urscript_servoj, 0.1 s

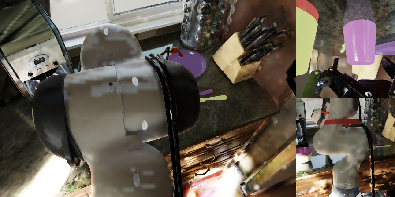R joints -13 18 6 -124 -71 116 137, 513 -258 281, -9 -83 -55, 100 -10 -1, 88. Camera -6 -8 1007, 56 -20 -80, -33 -94 0
servoj([-0.2330, 0.3110, 0.1048, -2.1650, -1.2383, 2.0188, 2.3904])
rq_move(0)

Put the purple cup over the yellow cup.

servoj([-0.2569, 0.3372, 0.0884, -2.1584, -1.2612, 2.0776, 2.3946])
rq_move(1)
